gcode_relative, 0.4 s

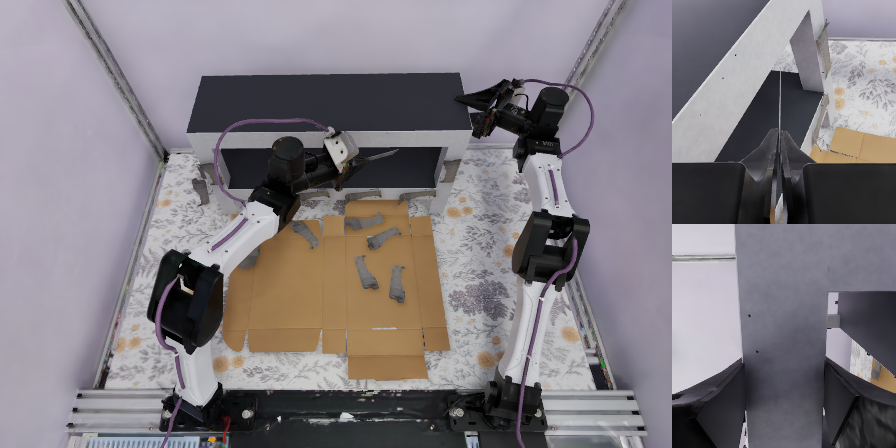R 614 -262 305, 59 81 1, 0 1 -100, 50. L 466 -39 296, 41 -91 -3, -88 -39 -27, 2. Camera -113 9 977, 52 2 -85, 0 -100 -2

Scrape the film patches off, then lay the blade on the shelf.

T1 G91 G1 X0.0 Y0.0 Z0.0 A0.0 B0.0 C0.0 S8.3
T2 G91 G1 X6.9 Y11.6 Z-0.9 A-0.7 B1.9 C0.0 S0.0
